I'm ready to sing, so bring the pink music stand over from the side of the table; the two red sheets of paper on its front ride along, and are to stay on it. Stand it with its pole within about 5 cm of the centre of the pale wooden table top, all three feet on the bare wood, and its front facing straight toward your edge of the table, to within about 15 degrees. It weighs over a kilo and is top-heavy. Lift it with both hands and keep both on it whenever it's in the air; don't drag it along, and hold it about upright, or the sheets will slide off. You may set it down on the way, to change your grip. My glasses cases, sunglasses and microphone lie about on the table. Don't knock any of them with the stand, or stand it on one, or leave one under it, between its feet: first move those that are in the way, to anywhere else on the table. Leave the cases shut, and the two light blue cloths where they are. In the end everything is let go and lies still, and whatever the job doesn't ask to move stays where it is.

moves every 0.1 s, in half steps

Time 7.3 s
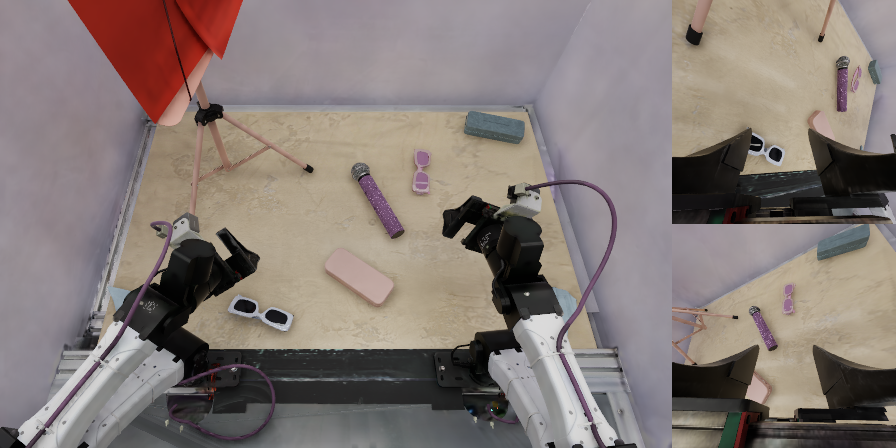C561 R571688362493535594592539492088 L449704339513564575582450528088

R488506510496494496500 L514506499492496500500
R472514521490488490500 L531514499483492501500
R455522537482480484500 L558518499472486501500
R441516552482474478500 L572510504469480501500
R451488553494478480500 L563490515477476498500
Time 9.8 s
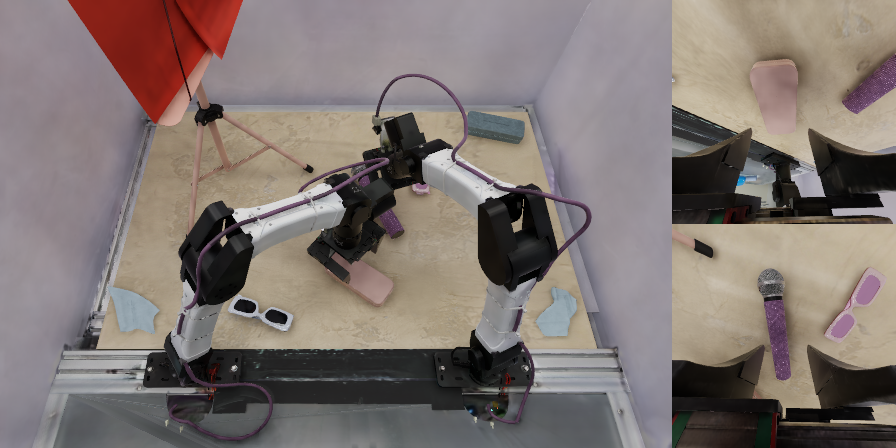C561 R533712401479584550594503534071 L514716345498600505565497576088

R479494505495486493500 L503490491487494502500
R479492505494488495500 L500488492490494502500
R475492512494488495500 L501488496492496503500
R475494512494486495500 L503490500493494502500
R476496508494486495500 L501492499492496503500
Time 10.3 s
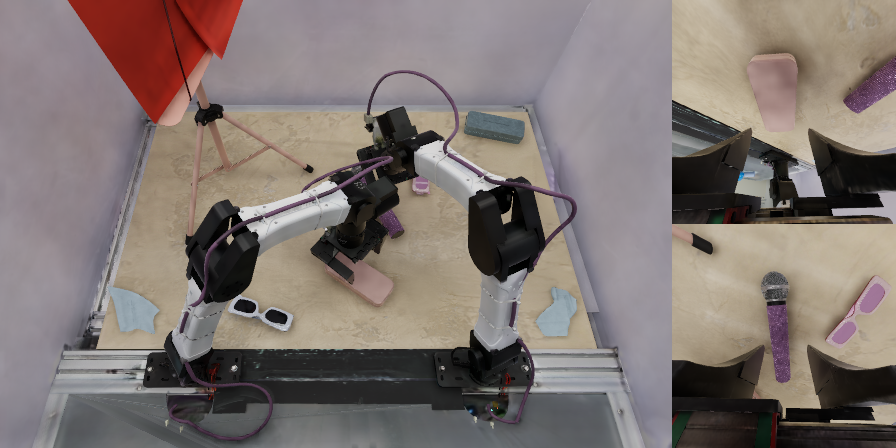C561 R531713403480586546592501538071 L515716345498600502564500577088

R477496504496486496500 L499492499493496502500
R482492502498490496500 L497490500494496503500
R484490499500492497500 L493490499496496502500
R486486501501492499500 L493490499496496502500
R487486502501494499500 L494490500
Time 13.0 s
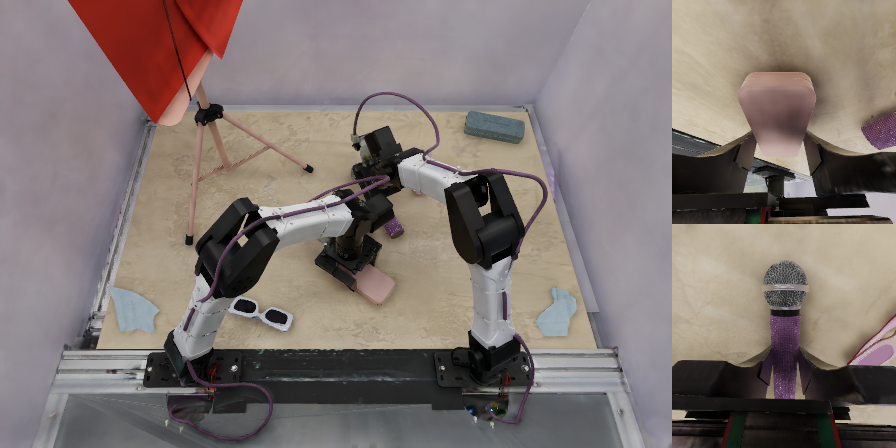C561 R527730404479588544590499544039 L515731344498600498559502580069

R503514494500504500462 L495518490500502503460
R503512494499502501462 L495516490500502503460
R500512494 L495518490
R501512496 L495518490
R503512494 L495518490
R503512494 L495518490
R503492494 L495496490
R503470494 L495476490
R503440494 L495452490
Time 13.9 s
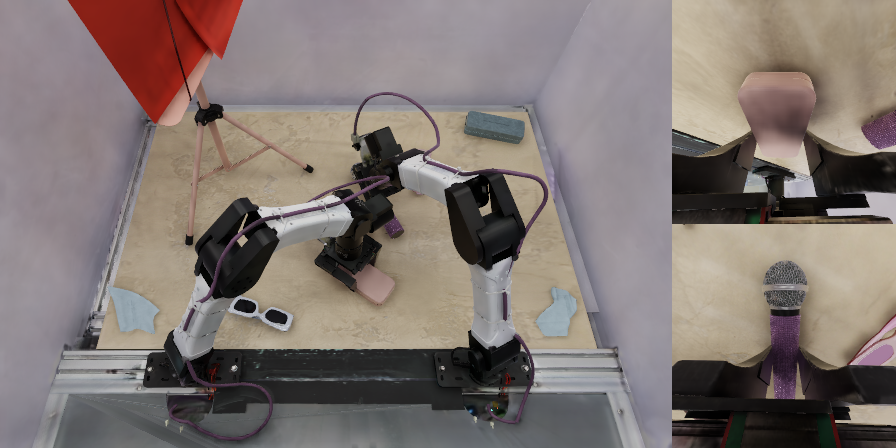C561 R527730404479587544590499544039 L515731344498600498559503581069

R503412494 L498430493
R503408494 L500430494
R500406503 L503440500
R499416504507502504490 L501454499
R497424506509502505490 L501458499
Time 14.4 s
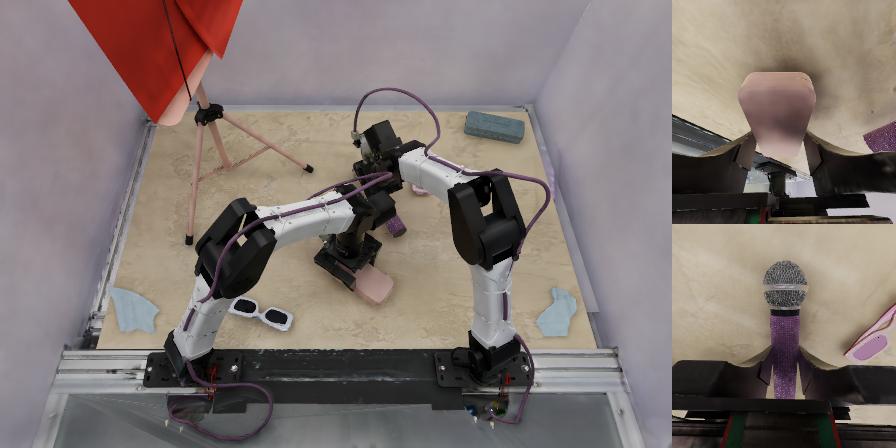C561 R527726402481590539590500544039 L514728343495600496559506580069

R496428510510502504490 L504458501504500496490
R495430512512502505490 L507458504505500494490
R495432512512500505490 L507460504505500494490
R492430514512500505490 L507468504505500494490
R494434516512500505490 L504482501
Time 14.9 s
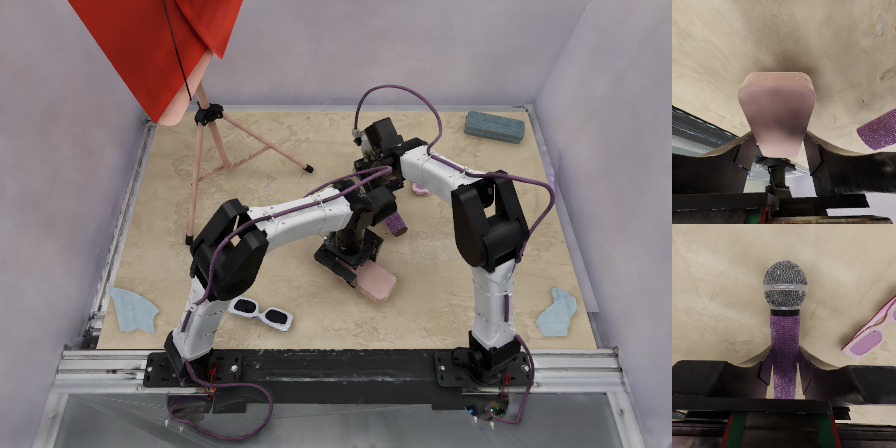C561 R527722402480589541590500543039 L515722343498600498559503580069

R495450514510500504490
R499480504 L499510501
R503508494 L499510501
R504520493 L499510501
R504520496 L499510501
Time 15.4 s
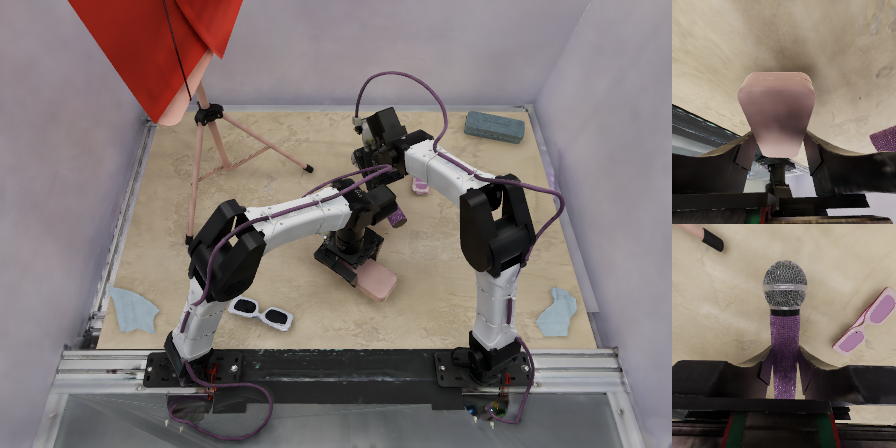C561 R526715404478587545590500543039 L515721343498600499559502580069

R503518497 L499510501
R501518499 L499510501
R501518499 L500508500
R503518500 L500508500
R503516500 L499508499
R503514500 L499508499
R503508500 L499508499
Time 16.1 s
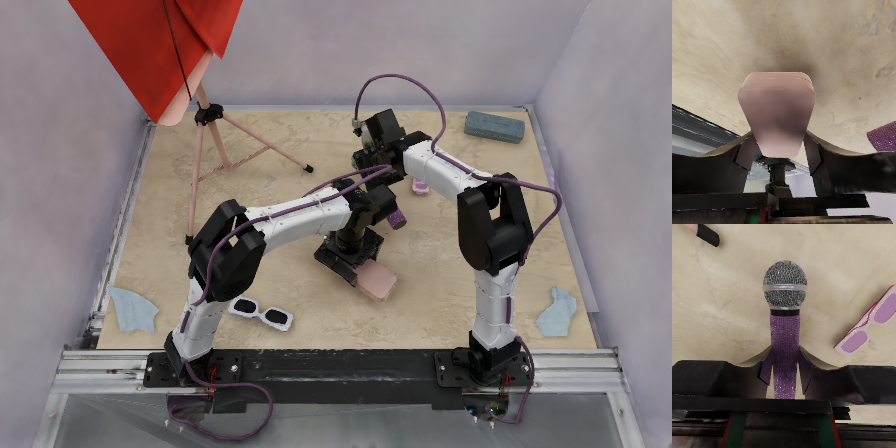C561 R526717403479588543590500543039 L515721343498600499559502580069

L497508500
L499506499
L499504499
hold
hold
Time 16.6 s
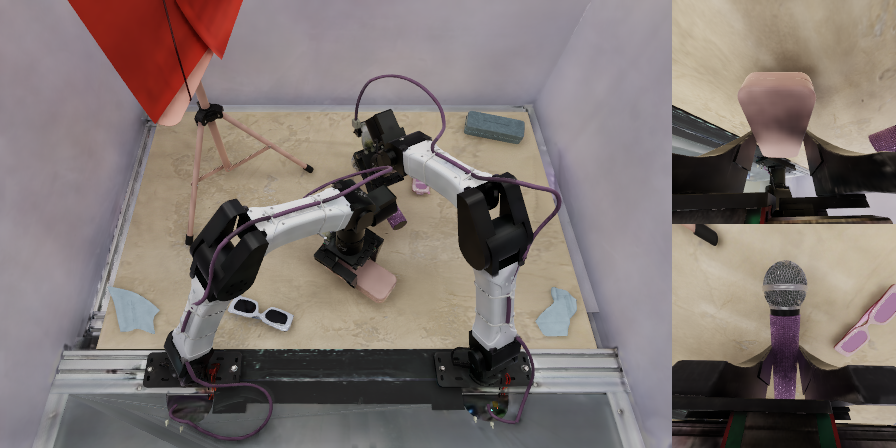C561 R527717403479588543590500543039 L515722343497600498559503580069

hold
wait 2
R500496503
R521498486 L473500502
R541498470 L446500505
R563494452 L420498507500502500490
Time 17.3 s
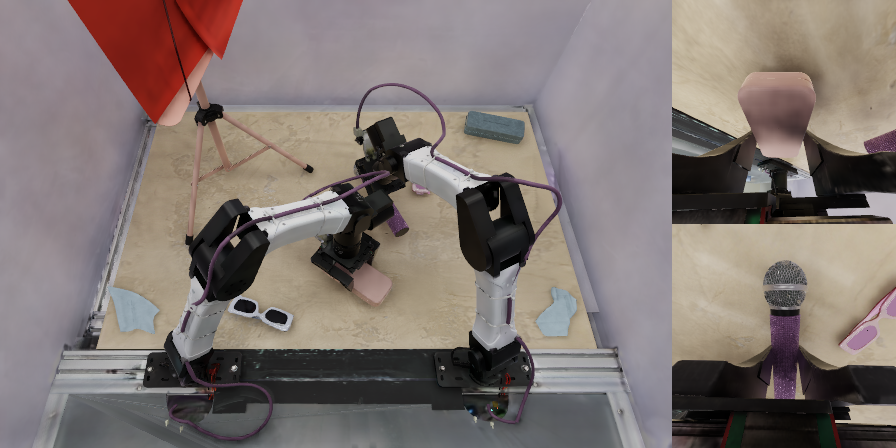C561 R529722398481590540590500543039 L511726342494600496559507581069

R572470452504500504490 L409480516503504494490
R572452466512498508490 L412464524507506490490
R550452484514496508490 L440466521508508488490
R546464477512494508490 L441474516507510490490
R547476467507492507490 L434484512505512494490
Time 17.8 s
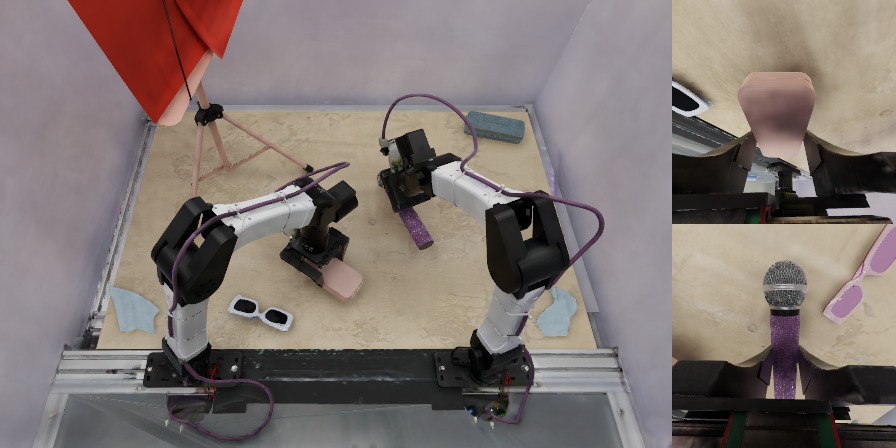C561 R542719391483589542591498541039 L496723344495600496558506582069

R561482452505494507490 L416488512504510496490
R551478466506494505490 L431482515505508494490
R550472470507494507490 L437482515507510493490
R550474467507492507490 L438486514505512494490
R561482452506492505490 L425494510504512496490
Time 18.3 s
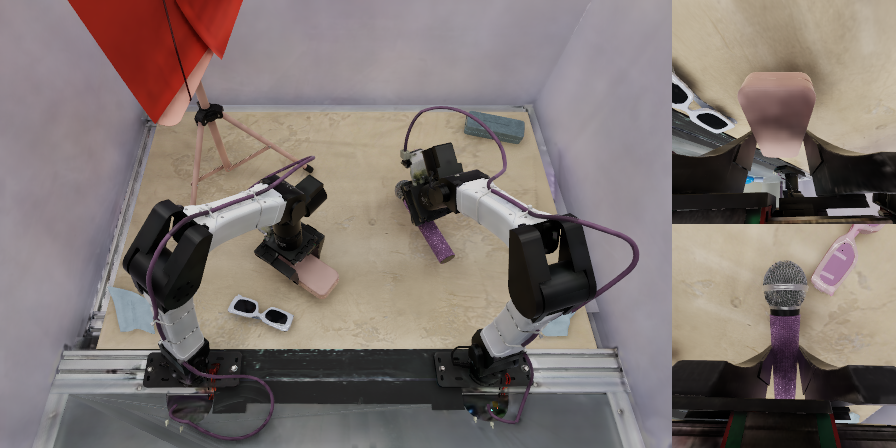C561 R553719382482589543591499541039 L483724346496600496559505581069

R551484463504494504490 L438492511504510496490
R548484463504492504490 L455504507505510494490
R548488460503490506490 L473516505505510494490
R559494445500490506490 L476532505505510494490
R558512450502492504490 L481536509505508494490
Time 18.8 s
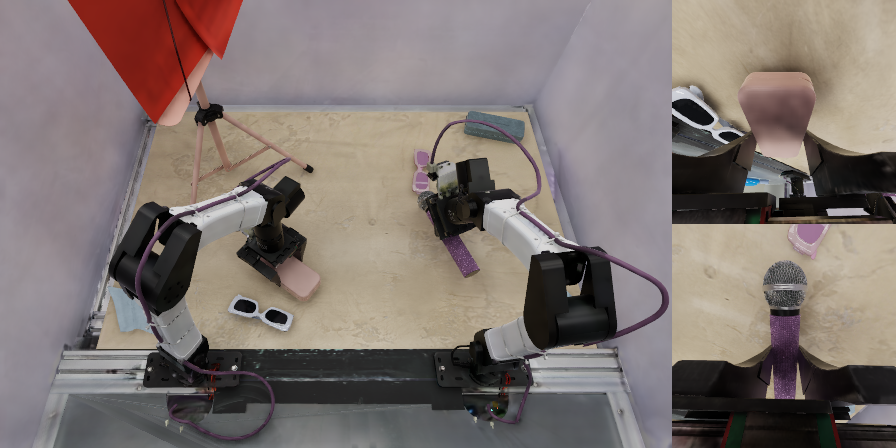C561 R567718373483588544592498539039 L472728346496600495560507580069

R542532457502490504490 L489536512507506495490
R523556467500488506490 L498528511507506495490
R512564481500490506490 L502522510504506496490
R501546501506490505490 L499516507503506497490
R495534514507492507490 L499512507
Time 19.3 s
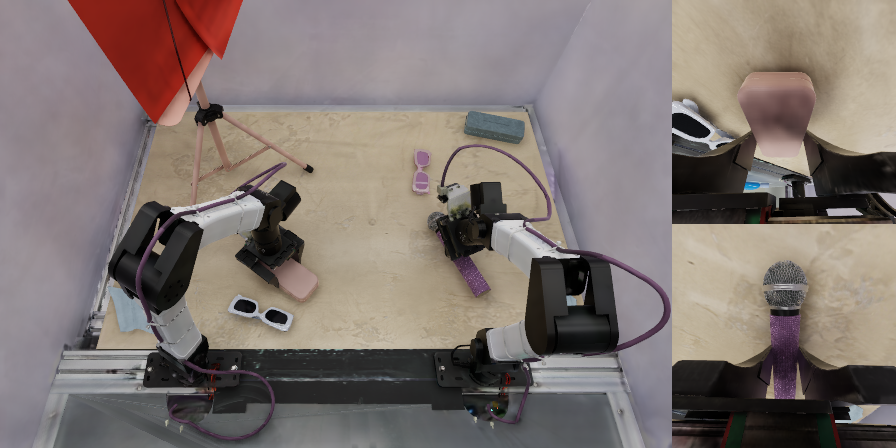C561 R573729365482589542591499541039 L471731347497600497560504580069

R492518517507492507490 L499512507
R495510512505494507490 L499512507
R496506504502494504490 L499512507
R496506502500494506490 L499512507
R496506502500496506490 L499512507
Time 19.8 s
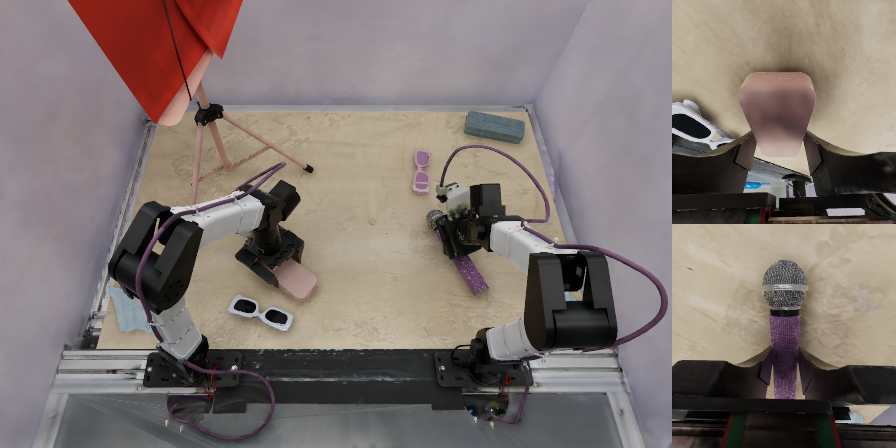C561 R573730367481588544591499542039 L471731347498600496561504579069

R496506502500496506490 L500512506
R496506502502496504532 L500512506503502500520
R496506499500496503532 L500512506503502500520
R497506494499496501530 L500512506503502500519
R498502493 L497504503
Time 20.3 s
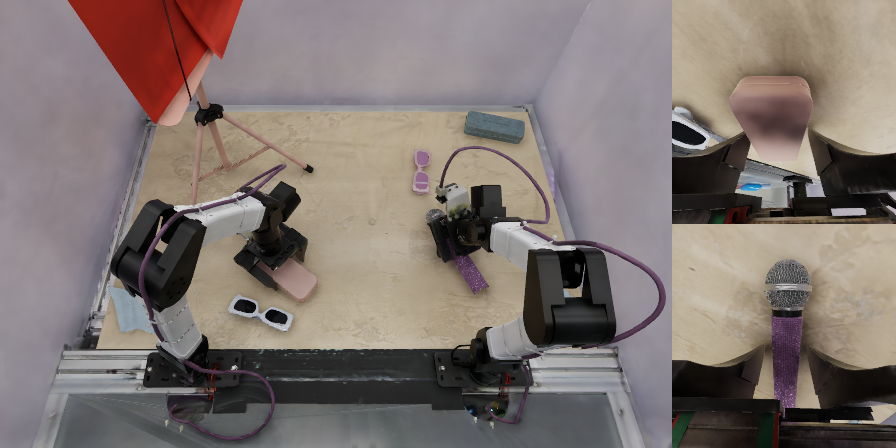C561 R572731368478587545590500544070 L471733348499600498562503578087

R500498494 L497498500
R501498496 L494496497
R501498496 L496496496
R501470496 L496470496
R501444496 L496442496
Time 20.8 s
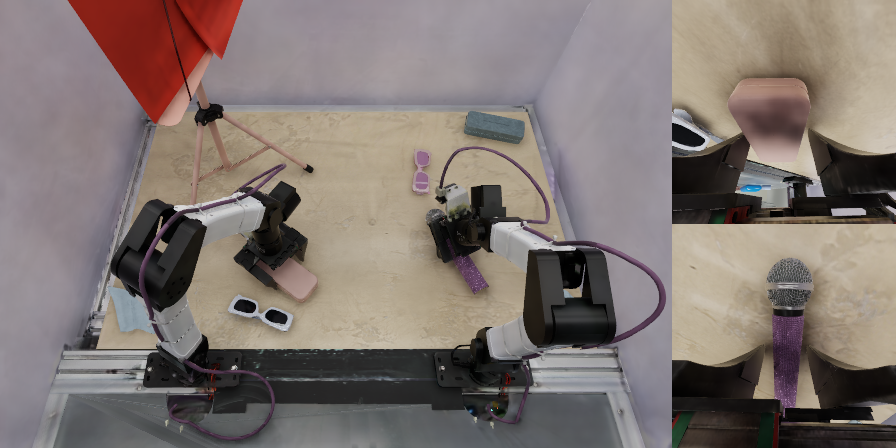C561 R572731367478587543590501544070 L471733347498600497562503578087

R501404499 L499414499
R500372508 L505388507
R500394506 L505408507
R501432493 L500442497
R501472479489502500500 L494472489
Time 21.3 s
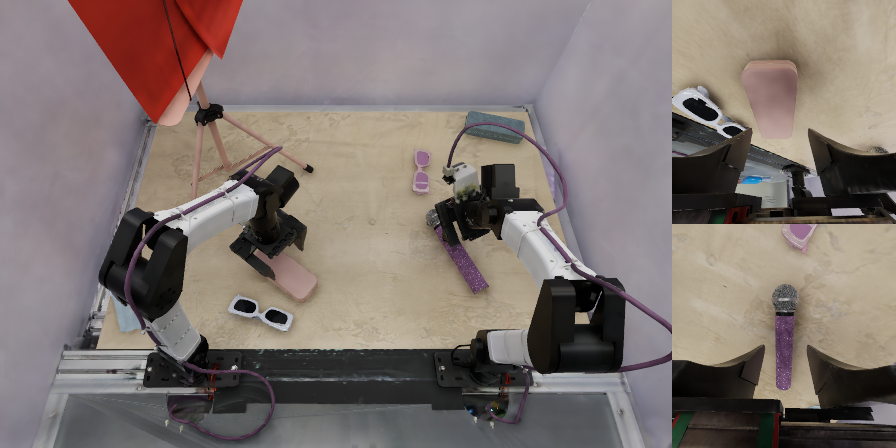C561 R572714369478586547590499544070 L471721349498600499562502578087

R502482480489502500500 L497484492
R501478493 L501484499
R500476503 L503484503
R500478506 L504484504
R499478507 L506486505
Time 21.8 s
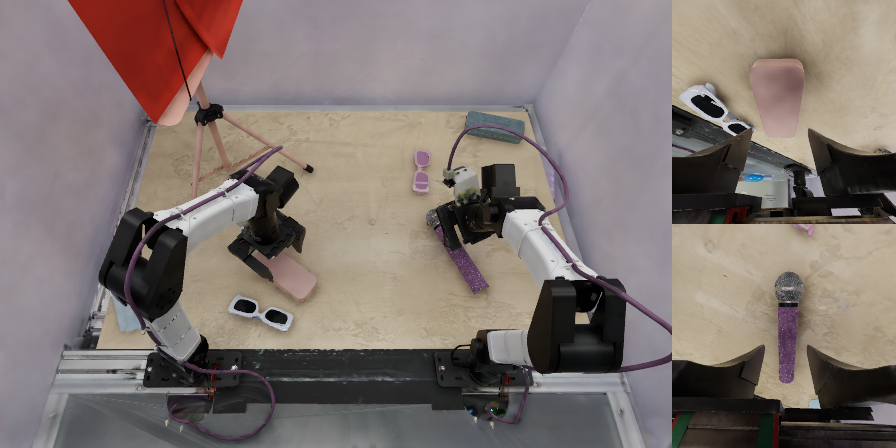C561 R572714366478588542590501544070 L471720348497600497562504578087

R500478508 L504488504
R499478510 L503492503
R500480508 L501496501
R499488504
R500496500
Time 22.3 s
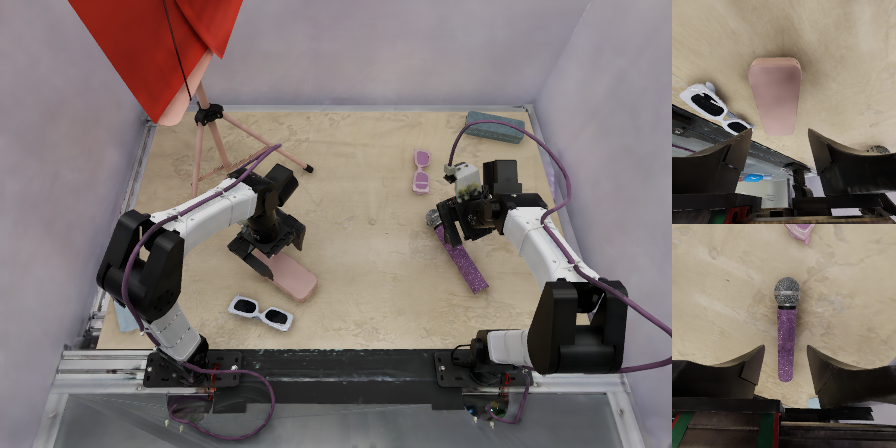C561 R572711368478587544590501544070 L471718348498600498562503578087

hold
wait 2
R481490515507494501500 L502498507508504497500
R460478531511488502500 L501494514515508495500
R438470546519480506500 L498490520522514494500
R421464558523476510500 L492490523527518495500
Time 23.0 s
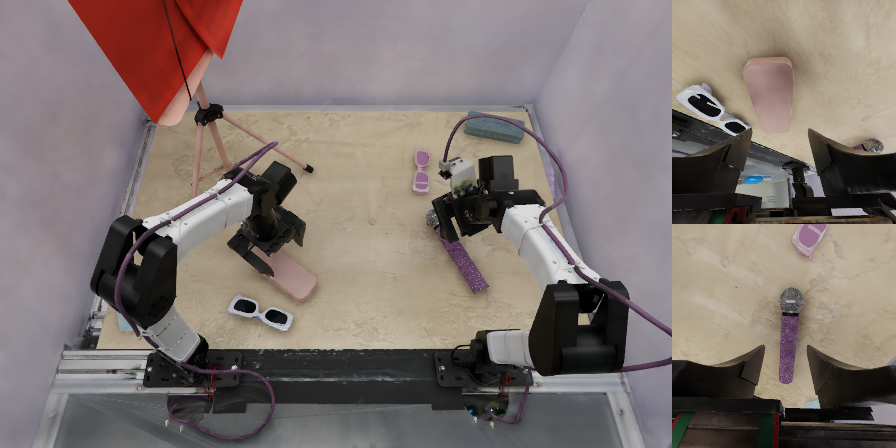C561 R569709369476586546588499547070 L472716349501600503563497578087

R415472563524476512500 L488496522528520496500
R434484551517482511500 L488504519523518499500
R431486553517482511500 L485502522524518501500
R426486557519482512500 L484500523526520502500
R409484563523478513500 L480496525530522500500
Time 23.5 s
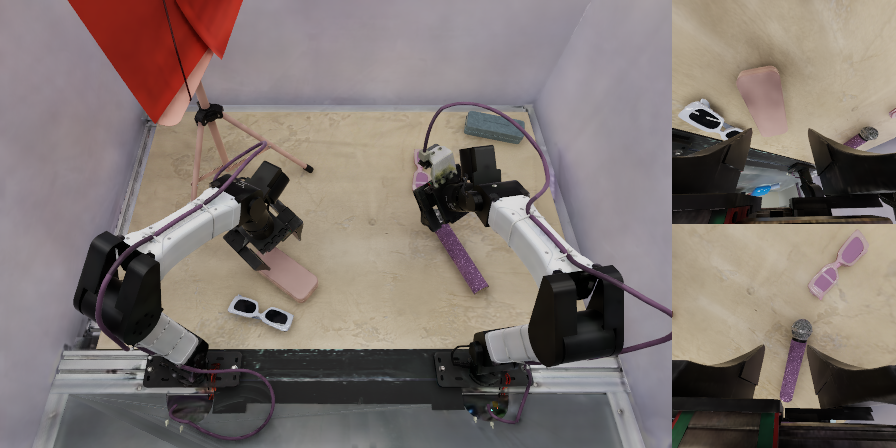C561 R556704378465579550580498559070 L470713352505598519570483569087

R423488551520482513500 L482496522524518501500
R421490552522482515500 L481494523526518502500
R420490557523482516500 L478492523527520503500
R406490563525478517500 L471492522528522505500
R418490553522480515500 L475494521526520505500
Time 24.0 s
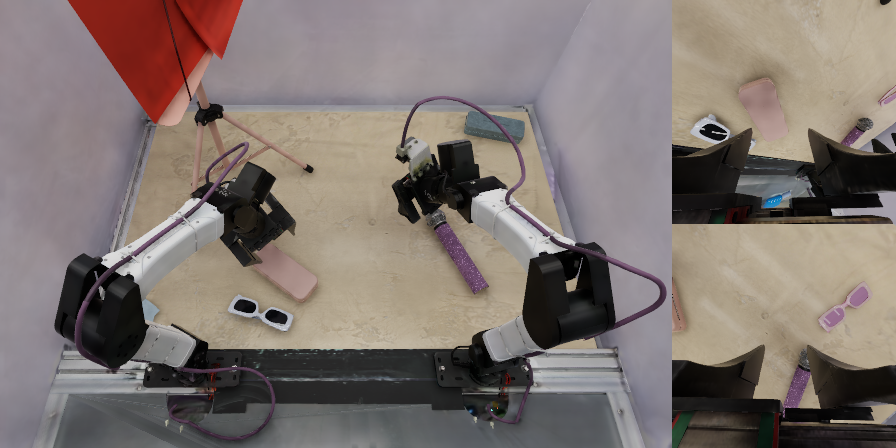C561 R543704385454571552573497569070 L466709355509594533576472559087

R417488554523480516500 L473490524526520508500
R413488556525480517500 L470492521527522509500
R400490560526478519500 L460490520529524510500
R416492550523480516500 L467492518524520509500
R414490548525480517476 L464488521526520510460
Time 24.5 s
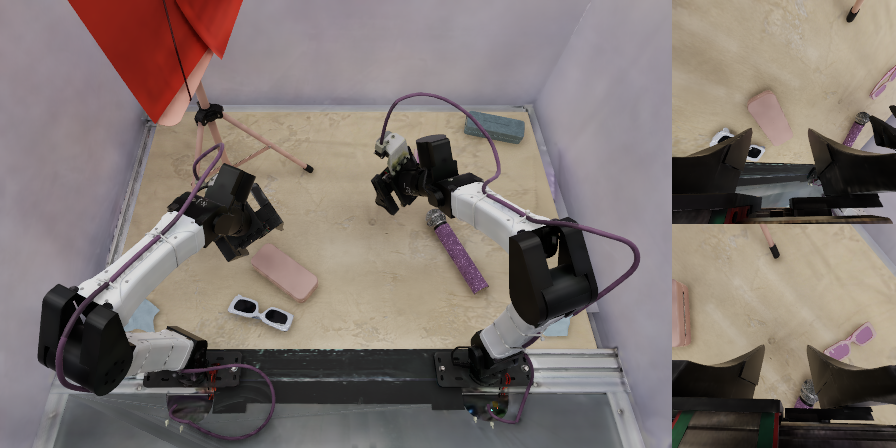C561 R530705392443563553565495576066 L460705357510588545582466547082

R411484551526480519476 L461490521526522513460
R399484559529476522483 L448492520527524515470
R413488547525480517500 L460492517524520512500
R414490546525480517500 L458488521527520512500
R410488547528478517500 L460490523527522512500
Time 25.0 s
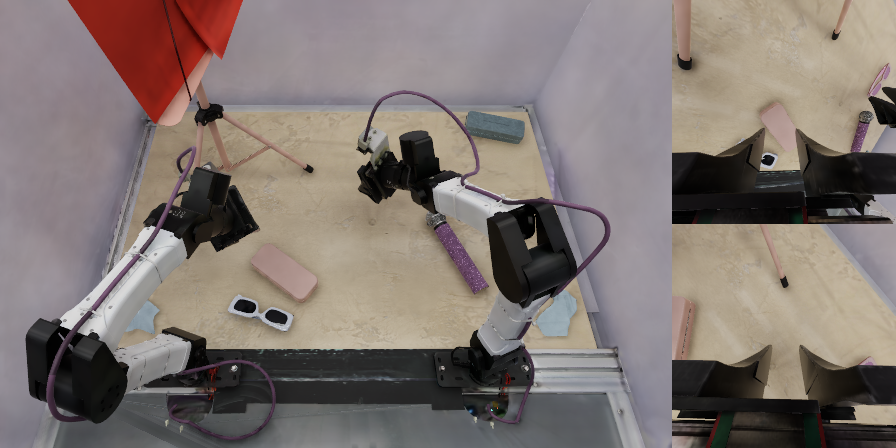C561 R518705400433553552557492582046 L451701358509582557587466535047

R397486555530474520500 L449490526530522512500
R414490543526478516500 L464492524526520510500
R415492539526478516500 L470488532530520509500
R412492541528476517500 L475486539531518507500
R400492549532474519500 L463486545536516506500
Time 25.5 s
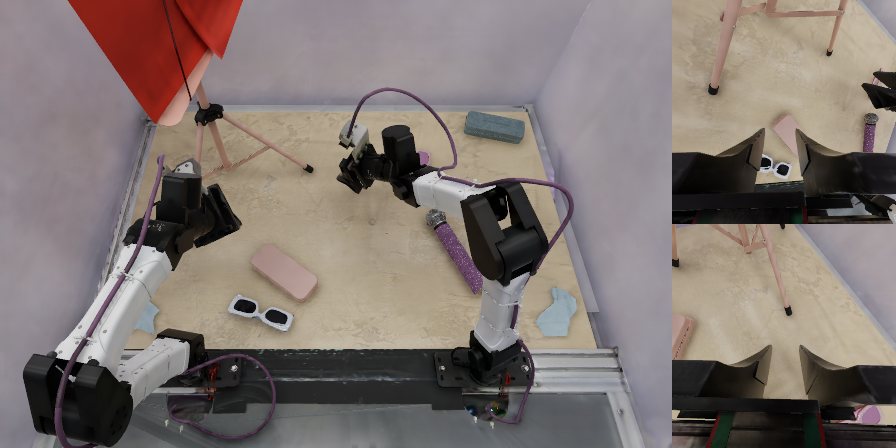C561 R504706408423541549548488587046 L441698361508573568590466526047

R416498537527476515500 L473486541531514505500
R418506533527476515500 L482480546534516504500
R418504536530476514500 L486474553537516504500
R407508547533474517500 L480472560541514503500
R423510533527478512500 L485476552535512503500
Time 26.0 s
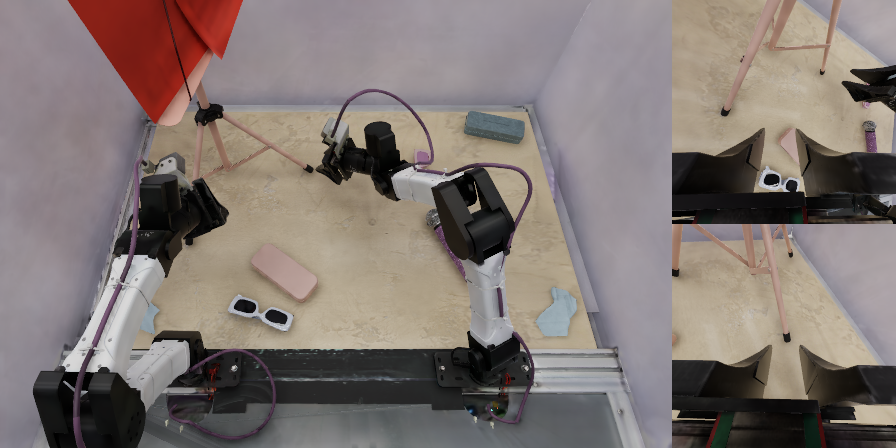C561 R491709417415530543539481590046 L434695366508562578591464519047

R425518528527476512500 L485462563544512503500
R425520528527476512500 L483450574551514504500
R436510525526480510500 L485456566545512504500
R455512510519484506500 L484446570548512507500
R473506494513490504500 L489440574553516508500
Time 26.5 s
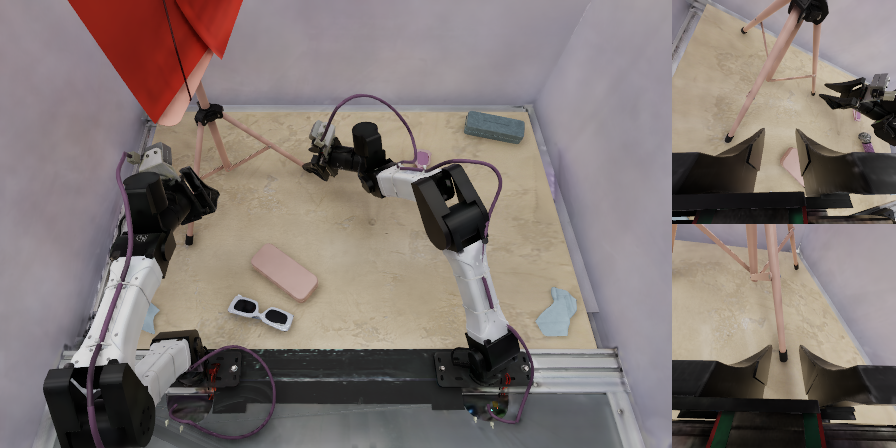C561 R483714422410523537531475592046 L430689375509544589592462509047

R477494495513492504500 L490450564544514508500
R479494497513494504500 L488444568550514511500
R480500495510494504500 L493434570554516515500
R481502494509496503500 L495442558547514514500
R483504495509496503500 L494436562550514517500
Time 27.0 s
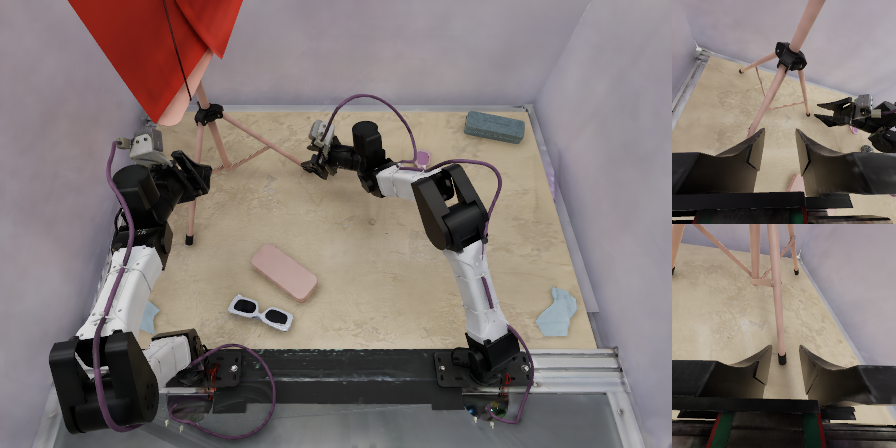C561 R482712422409521536530473592046 L427682385512525596593464498047

R486506495507496501500 L495428564553516519500
R490506496 L496438554546514518500
R496504499 L499432559550514522500
L504418561553514525500
L505420554549512524500
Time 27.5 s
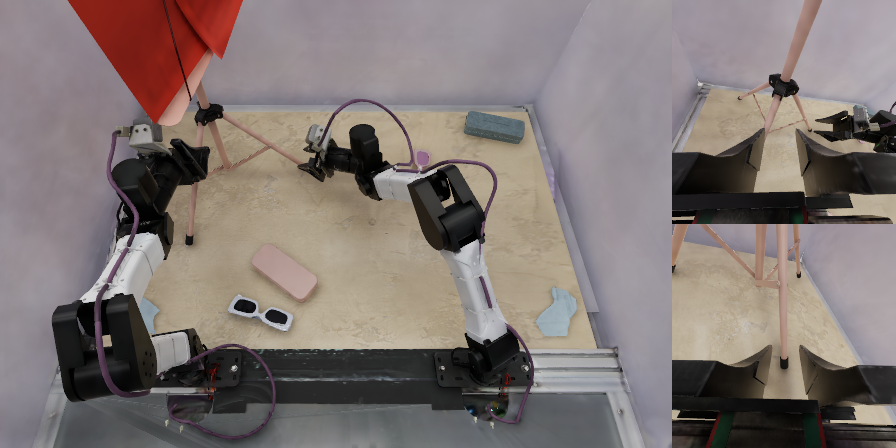C561 R480713421408519535528470591046 L425676396516506599595473486047

L505420554548512525500
L509422546548512525500
L510426545545510525500
L510438539539510523500
L511446529535508519500
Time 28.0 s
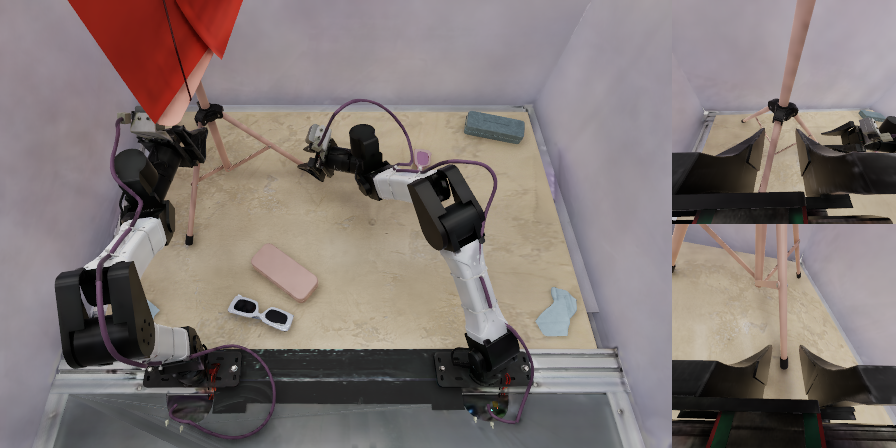C561 R480713421408519535528470591046 L425670404519492598597484480047

L509448525532508519500
L512456522529508516500
L512460522526506516500
L512462522525506515500
L512464522525506515500
